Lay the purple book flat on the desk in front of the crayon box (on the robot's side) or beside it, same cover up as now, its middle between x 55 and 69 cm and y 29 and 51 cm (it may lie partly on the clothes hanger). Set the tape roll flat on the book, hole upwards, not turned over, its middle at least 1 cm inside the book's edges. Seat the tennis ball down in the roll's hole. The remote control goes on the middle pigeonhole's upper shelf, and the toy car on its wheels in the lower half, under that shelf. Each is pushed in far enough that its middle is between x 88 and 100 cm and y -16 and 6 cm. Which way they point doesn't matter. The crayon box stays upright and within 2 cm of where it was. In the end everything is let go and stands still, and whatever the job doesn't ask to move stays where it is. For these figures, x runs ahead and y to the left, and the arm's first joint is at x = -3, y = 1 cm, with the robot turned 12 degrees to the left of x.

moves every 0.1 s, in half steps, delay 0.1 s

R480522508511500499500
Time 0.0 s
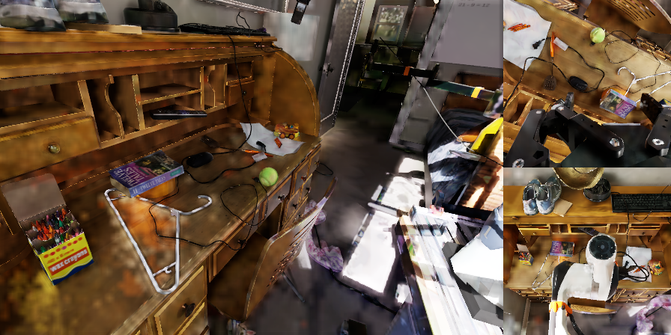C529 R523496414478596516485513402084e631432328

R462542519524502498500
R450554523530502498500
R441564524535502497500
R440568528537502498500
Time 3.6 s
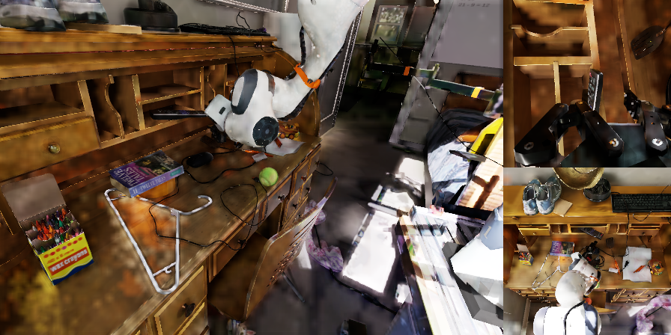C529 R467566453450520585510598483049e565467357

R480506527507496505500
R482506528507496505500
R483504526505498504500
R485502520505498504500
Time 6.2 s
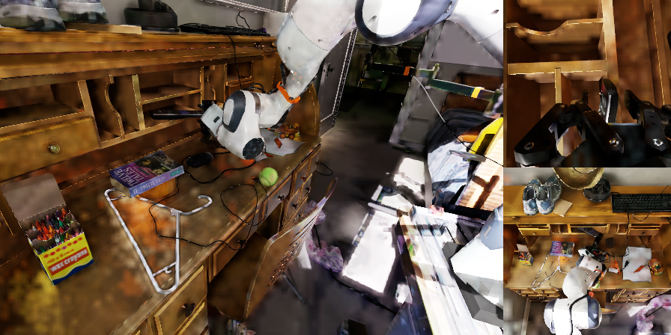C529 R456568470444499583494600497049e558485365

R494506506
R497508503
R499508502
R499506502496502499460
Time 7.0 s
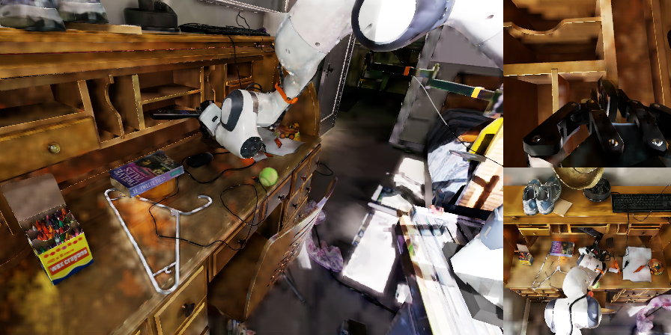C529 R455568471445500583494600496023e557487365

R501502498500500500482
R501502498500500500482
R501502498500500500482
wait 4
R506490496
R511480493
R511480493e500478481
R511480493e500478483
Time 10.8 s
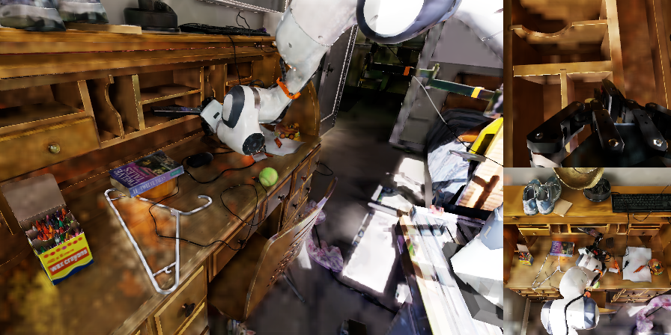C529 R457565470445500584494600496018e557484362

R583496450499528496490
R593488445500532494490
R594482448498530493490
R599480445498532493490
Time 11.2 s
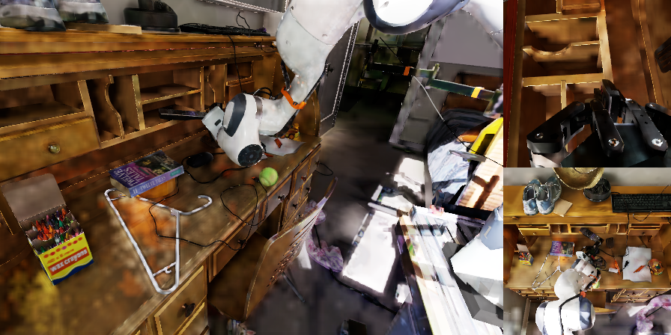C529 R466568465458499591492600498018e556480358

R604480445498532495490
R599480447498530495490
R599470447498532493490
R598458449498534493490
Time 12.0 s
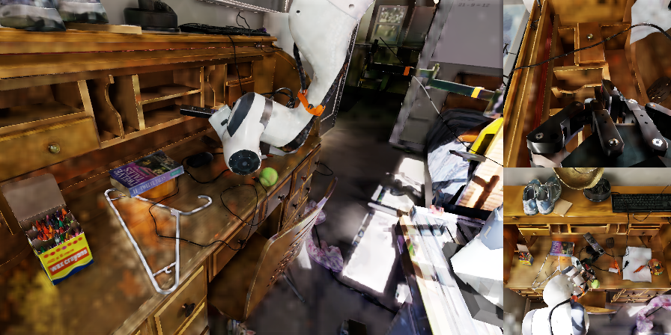C529 R488561454488499599492600500018e560468349

R497374514496520494490
R469410527495514496490
R446448539495510496490
R441486541495506496490
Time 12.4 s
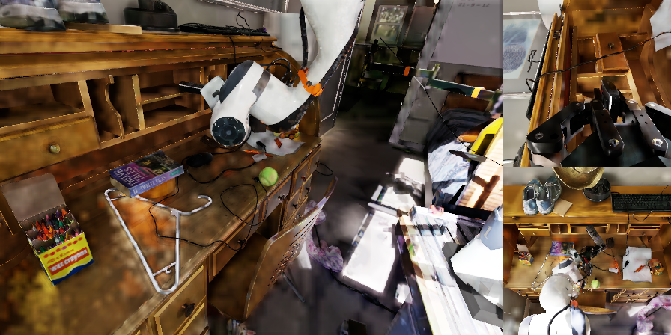C529 R487545455496498600493600502018e565462347

R430510550495502496490
R419520557495502496490
R422522554495502496490
R417520556494502498490
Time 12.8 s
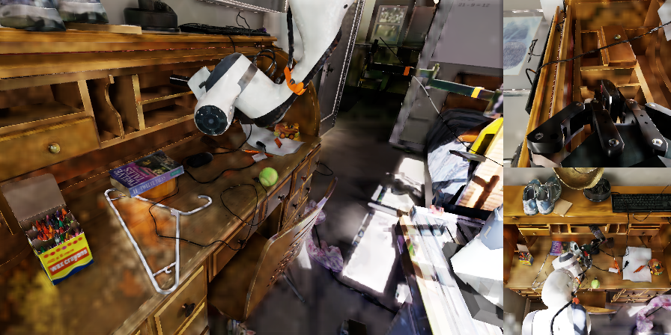C529 R478541461498498600493600502018e561467350

R418518552
R421516551
R435514541
R445518536
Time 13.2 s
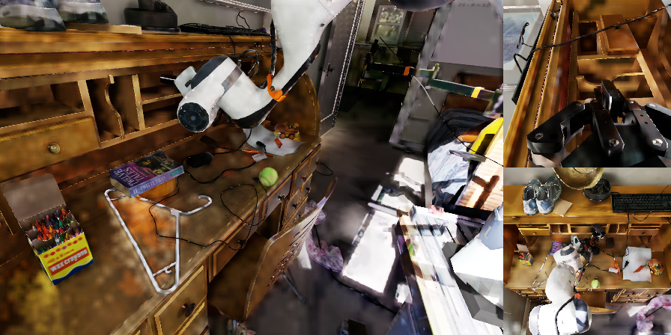C529 R469542467499498600493600502018e557476354

R452522530
R457522527494498498490
R460522524494498498490
R465520522494498498490
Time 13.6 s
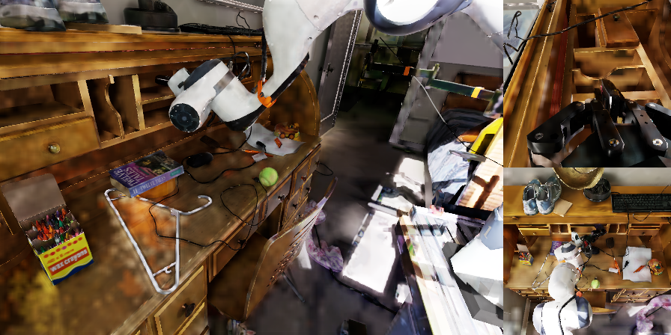C529 R464544470499498600493600502018e555483356

R466516518
R471514515
R475516510494498498490
R480520508495498496490
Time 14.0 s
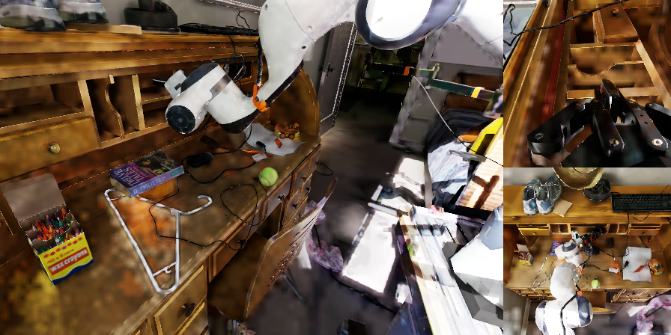C529 R461546472499498600493600502018e554487358

R483518507495498496490
R485514507494498498490
R487510506
R487506506
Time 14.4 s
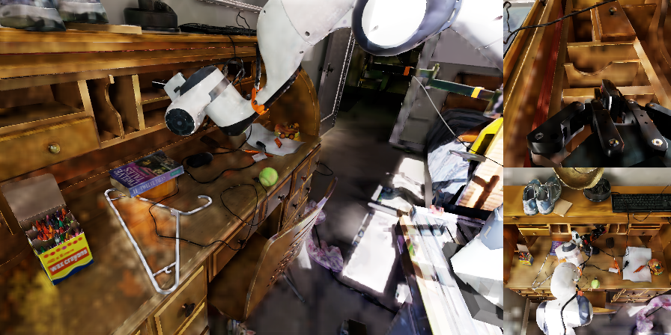C529 R461547472499498600493600502018e553489358

R488506504494498498490
R488506504494498498526
R490506505494500498526
R492506504496500499526
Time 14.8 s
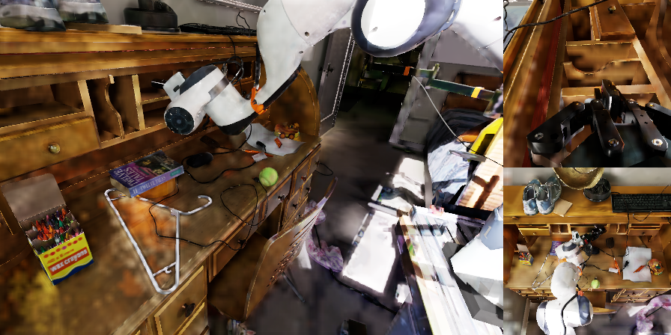C529 R460547473499499600493600501022e553489358

R496506501499500497518
R498508499499500497509
R501508498
R501504498
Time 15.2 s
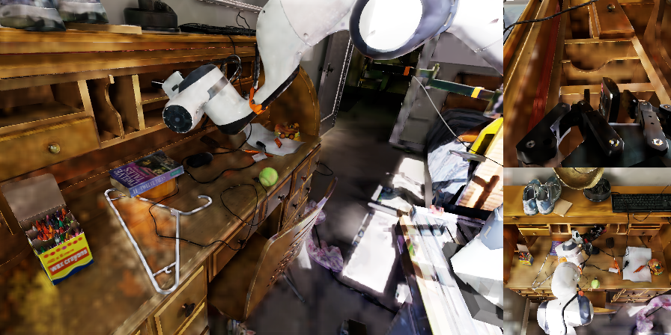C529 R459548473499500600494600500044e553490359

hold
hold
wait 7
R502500471
R502500439
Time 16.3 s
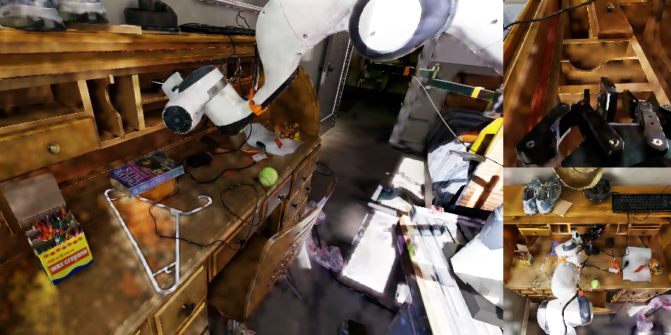C529 R459548473499501600495600499044e553490358

R504498415
R508500397500498500500
R515504391
R520506393500498500500
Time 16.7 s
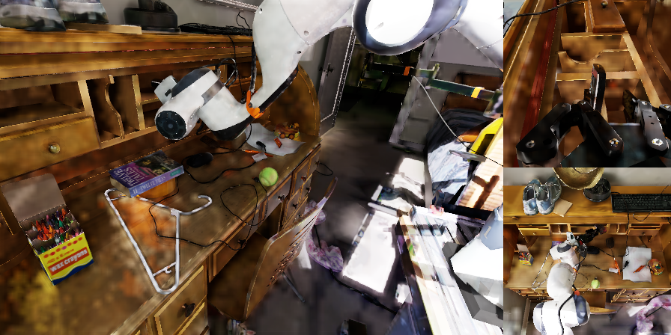C529 R456550463497502600496600498044e552488355

R523512398500496500500
R524518400498494499500
R524520405497492501500
R523520404497492501500
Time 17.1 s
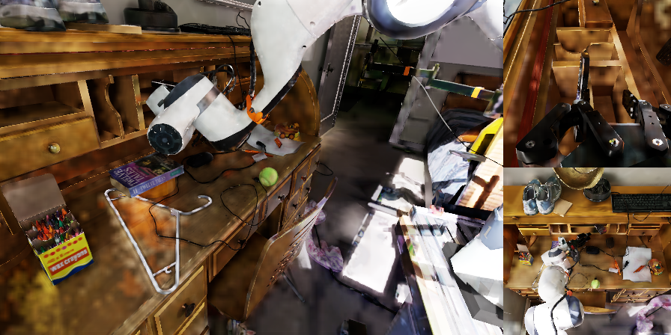C529 R454555448493505600497600495044e551483349

R523518404500492500500
R520516405500492500500
R518516407500490500500
R518516407500490500500
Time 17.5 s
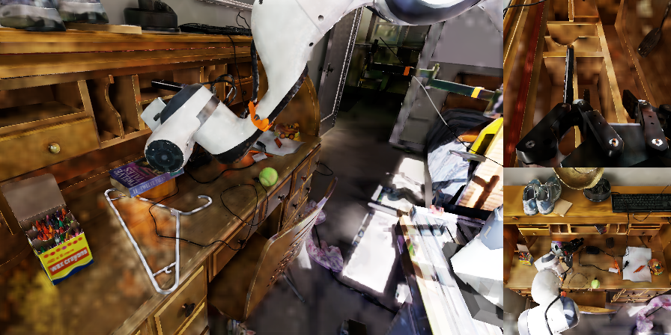C529 R453561434489508599499600492044e551480344

R517514408500490500500
R514514410501490503500
R512514409501490503500
R512514411501490503500
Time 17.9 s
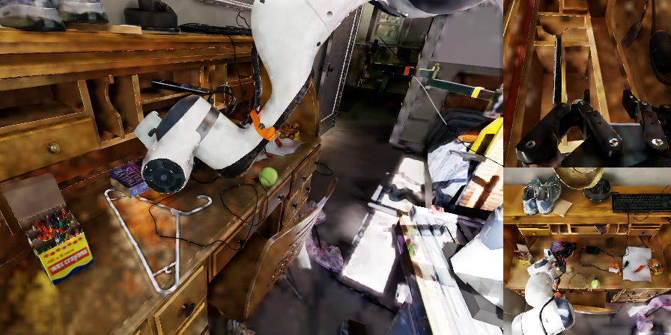C529 R452566420483512598501599488044e551478339

R509514412502490501500e502482456
R509514414502492501500e502486456
R508516416501492503500
R503518417499492502500
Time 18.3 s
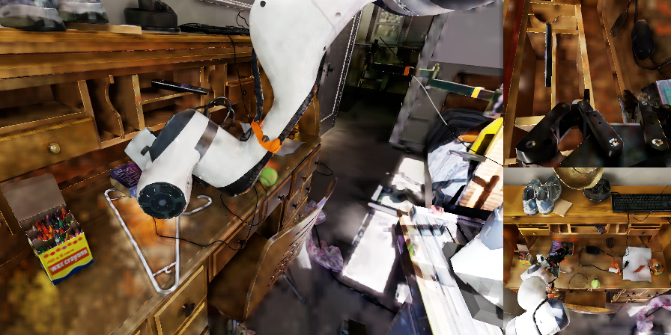C529 R450571406478514596504599486044e551478335

R500520420499494502500
R498522421499494502500
R493526423501494503508
R488530424501494503508
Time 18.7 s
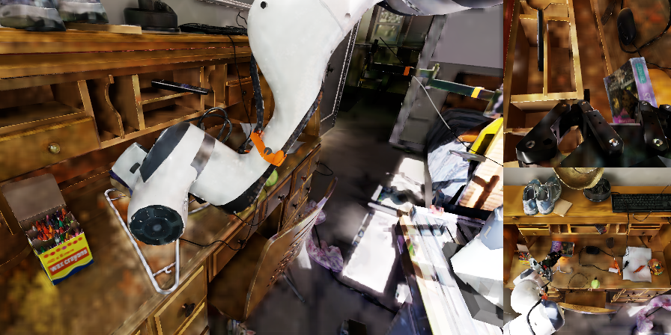C529 R447575392472518595506598483045e550478330

R483532426501496503506
R478532429501496503500
R474530436
R474526447504498501500
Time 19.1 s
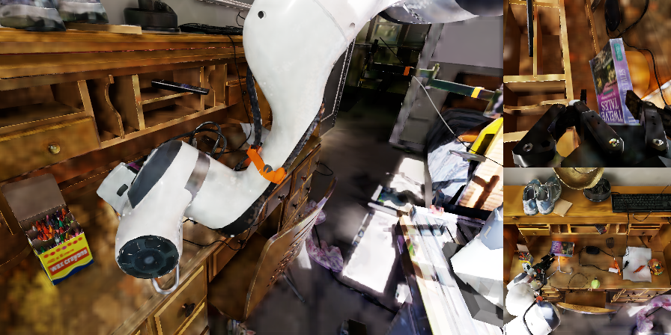C529 R444581379468521593507598481052e549481326

R476522458
R484514473
R484514490506500502507
R485516499506500502507
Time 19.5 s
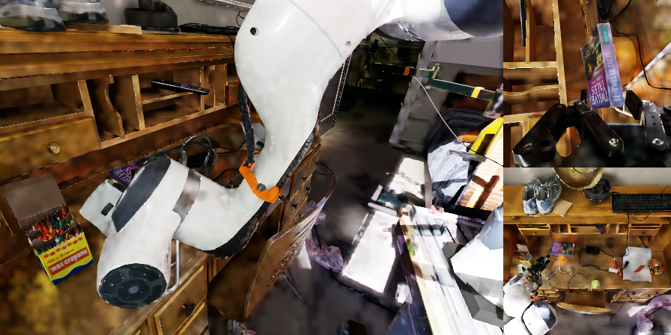C529 R441585372466522592508598480052e547485324

R485516506506500502505
R485516506
R483516507
R483516507
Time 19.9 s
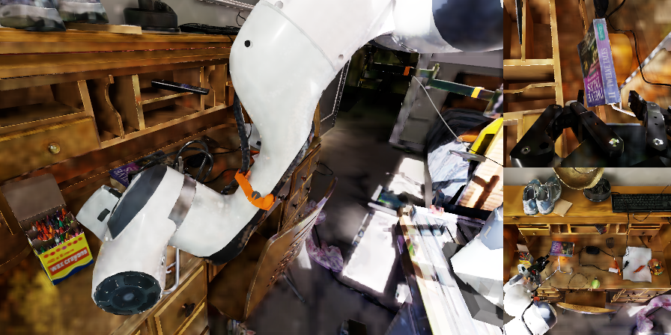C529 R439587372466522592508598480058e546488323

R483516507504498501500
R485512506
R487508506
R490504505
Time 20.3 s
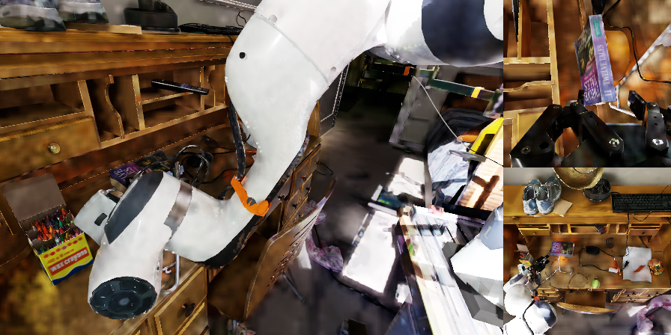C529 R437589372466521592508598480058e545491323

R492502506
R494502506
R496502505
R496502505
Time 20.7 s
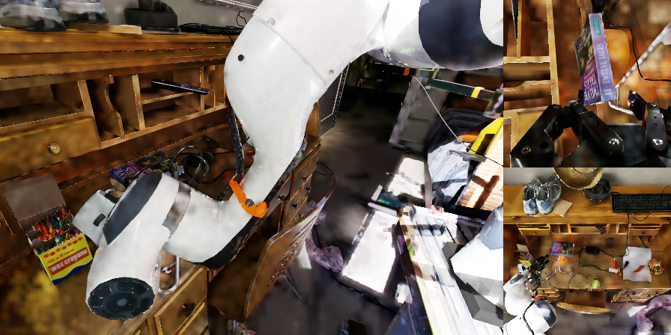C529 R437589372466521592508598480058e545492323

R496500505
R497498503
hold
hold
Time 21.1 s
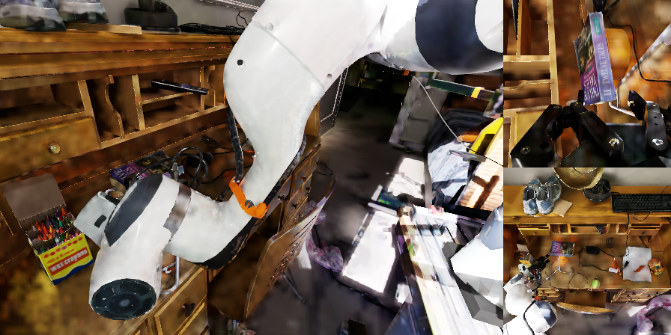C529 R436590373465520592508598481058e545492324

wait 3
R493506514
R483514530
R476522545500498500500
R471528553
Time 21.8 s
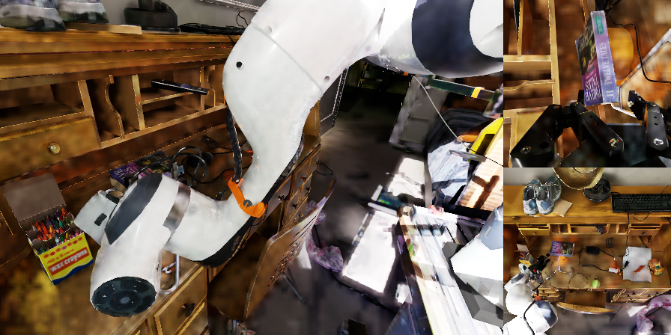C529 R435590375465519592507598482058e544494324

R472526552
R474522544
R479516531
R483512519
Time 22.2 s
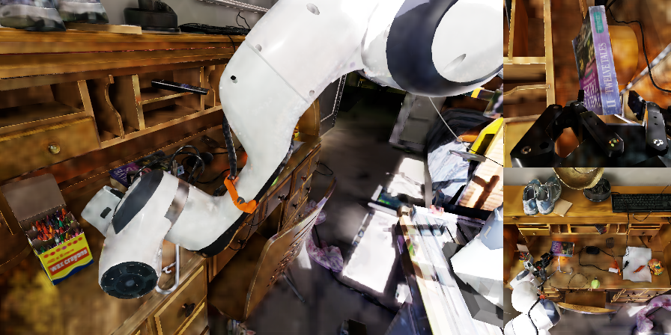C529 R432593382465519592507598482058e543498327

R486508510
R490506505
R493504502
R495504502
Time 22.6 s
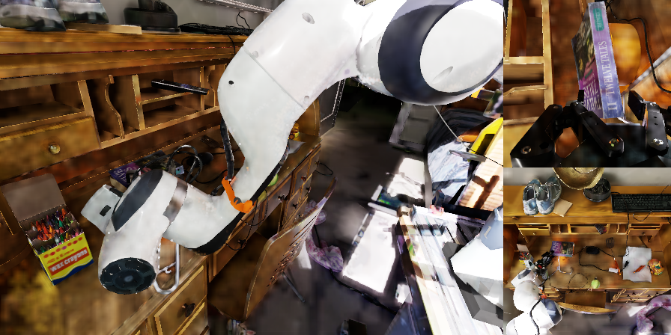C529 R431593384465519592506598482058e543500328

R496504501
R497504501
R499504502499498497460
R499504502498498499460
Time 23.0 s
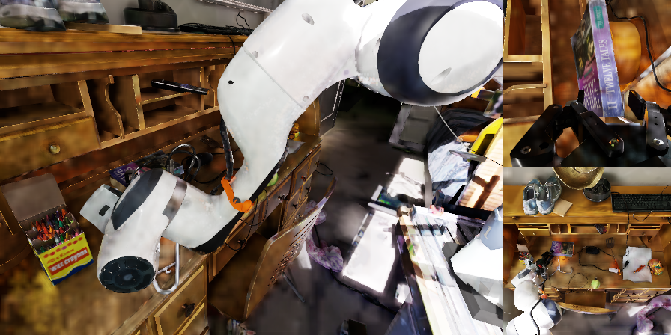C529 R430594384464519591507598482058e543500328

R500502500500500500460
R502500501500500500460
R503496499500500500464
R501496498500500500467
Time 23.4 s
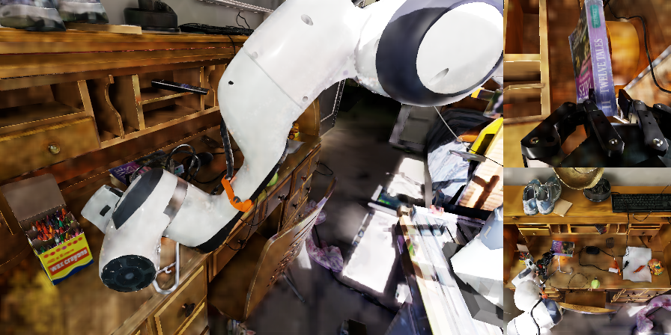C529 R430594384464520591508598482033e543500329

R500496500500500500467
R500496500500500500467
R501496498
R501496498
R503496499
R502496501
R504476495509500503490
R506454489516500508490
R510436482524500510490
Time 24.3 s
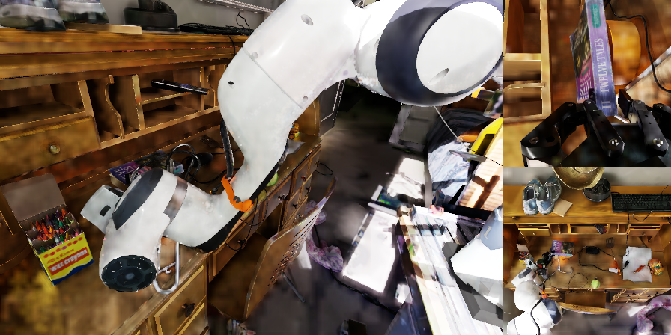C529 R430594384464520591508598482033e543500329

R514424477529502514469
R515438482523502512470
R515454488516500508470
R514468496511500506470
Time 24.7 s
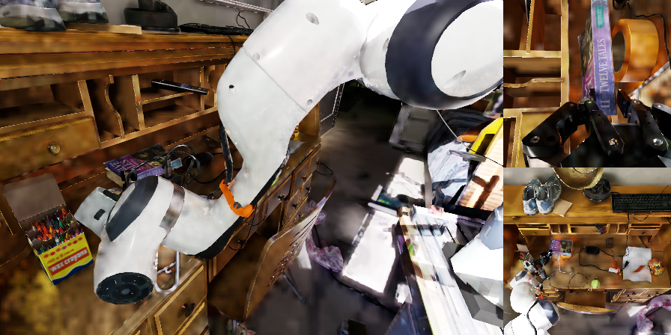C529 R430587382463509593505600492030e543500325

R513474505509500505490
R515476505507500505490
R514478503507500505490
R511480499505500504490
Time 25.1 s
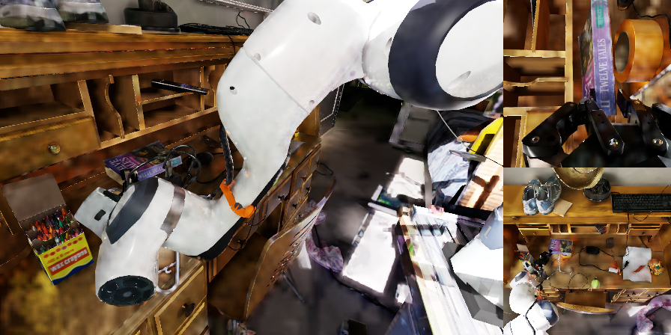C529 R430586382463506593504600495030e543499324

R508486496
R504492495
hold
hold
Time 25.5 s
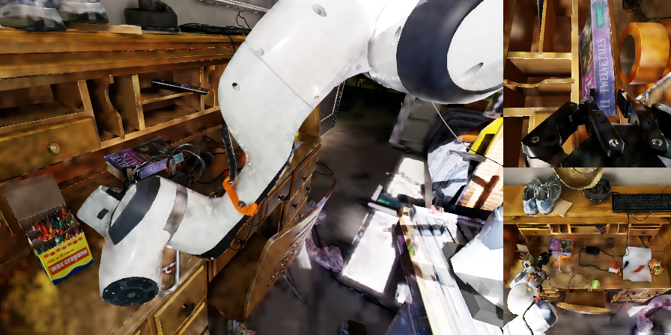C529 R432583381463504593502600497030e544498323

R499504502
R499502504
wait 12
R498504499
R498504499
R515498476500492500490
R533494452498482499490
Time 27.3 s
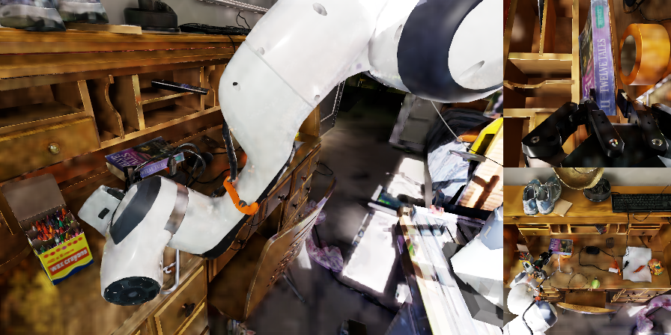C529 R432583382463504593502600497030e544497323

R551490431498474499490
R567484417498470499490
R578476415499468497490
R584472417499468497490
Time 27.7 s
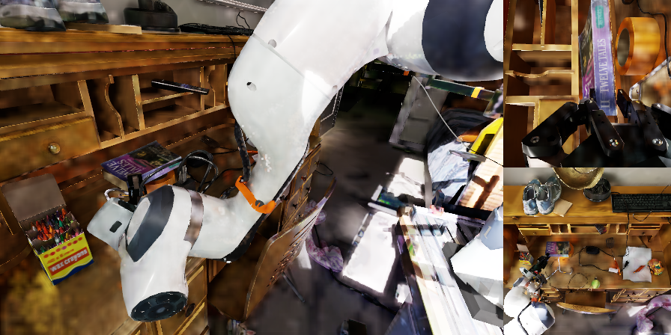C529 R435584373453503588501600497030e545491320

R588468423499468497490
R589468425499468497490
R589466427499470497490
R588466429499470497490
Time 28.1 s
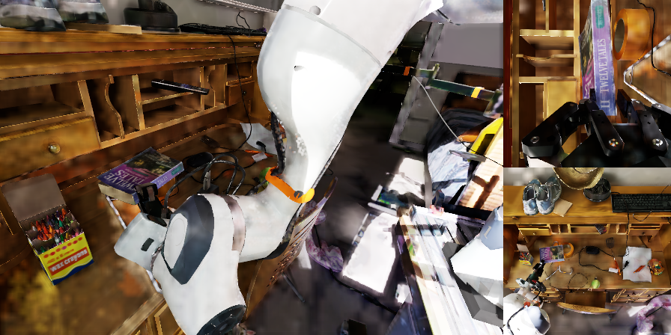C529 R444582360439504579502600497030e550479316

R588464429501470498490
R588462429500470500490
R586464428502470501490
R582466427502470501490
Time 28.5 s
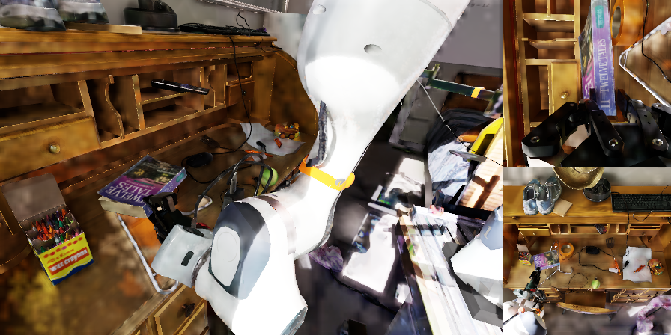C529 R453581348427505568504600497030e556470313

R579468426501468503490
R572474421501468503490
R564480419501468503490
R559486417501468503490
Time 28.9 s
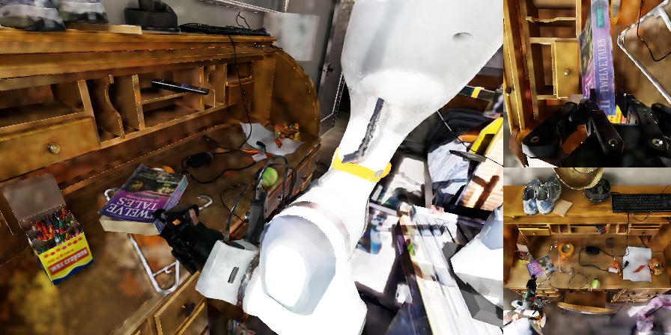C529 R462580335417506555505600497030e560464310

R544498416501468503490
R531508416501468503490
R522516419501470503490
R505528424501472504490
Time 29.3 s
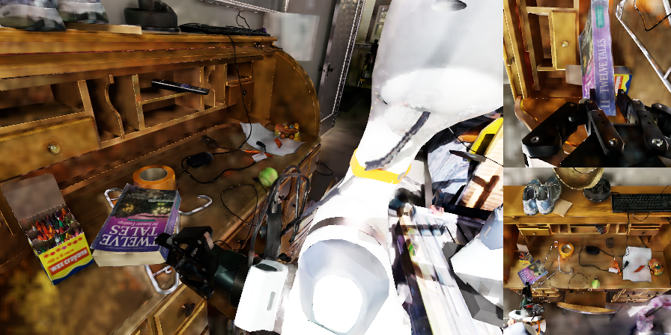C529 R467581321409506540506600498030e562463306

R493542430501476504490
R481554432501476504490
R468564438501480503490
R461568446501482504490
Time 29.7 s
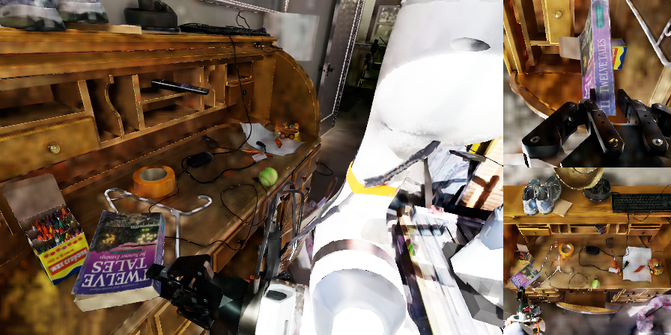C529 R466586311404506528506600499030e561466304

R461566455501484504490
R463562472501490504490e471570467
R466556488501494504490e478564467
R469546498
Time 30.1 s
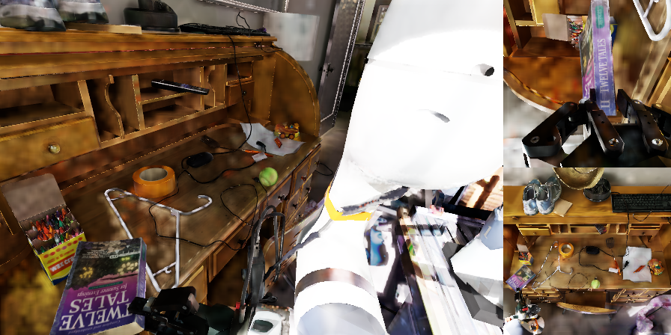C529 R462595303402506520506600499030e556475301

R472538501
R476532502
R482526504
R488524504e498528474
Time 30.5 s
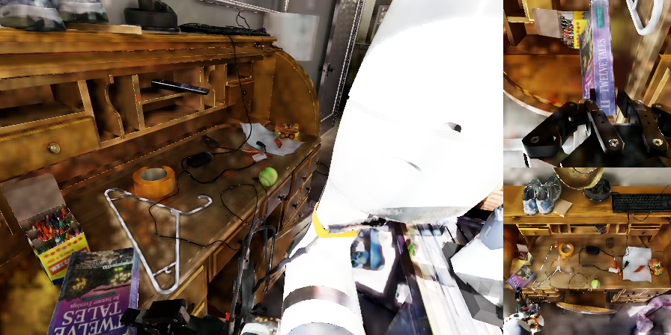C529 R458601302402505519505600499030e553481299

R494524504e502526471
R497522503
R499520504
R498518506
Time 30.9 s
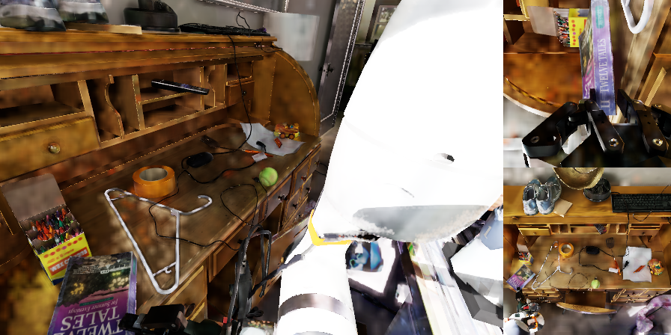C529 R457604302402504517504600499030e553485297

R497514509
R497510509
R499506510
R499504510
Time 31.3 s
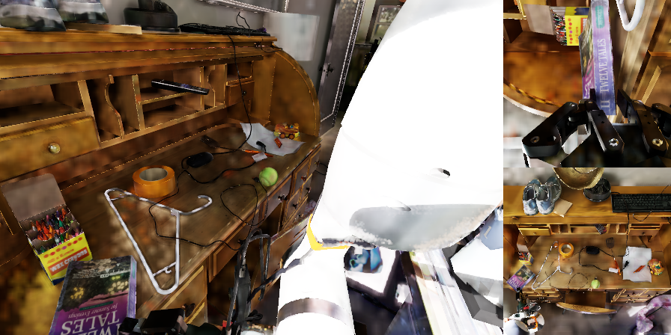C529 R457606301401504517504600499030e552486296

R499502510500502500520
R499502508500502500520
R500504506501502498520
R501504503501502498513
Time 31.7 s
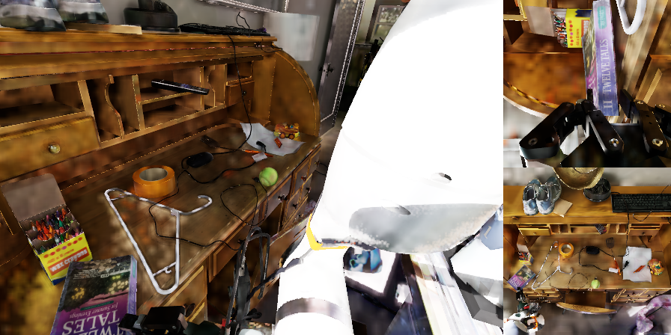C529 R456605302402503517503600500041e553487295

R504508501499502497505e503502491
R504508501
R504508501
R502506501
